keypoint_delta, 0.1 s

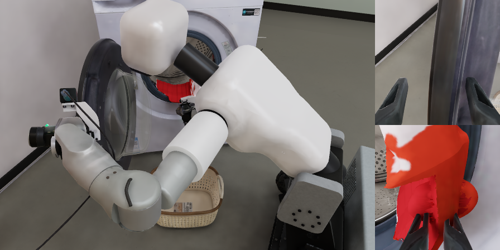R -12 683 964, -13 22 97, 20 96 -20, 9. L -263 413 508, -26 32 91, 97 9 25, 38. Camera 1028, 0 65 76, 100 0 0

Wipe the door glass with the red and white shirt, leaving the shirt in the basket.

R500500500502509498498491502 L500503504477500493526505505
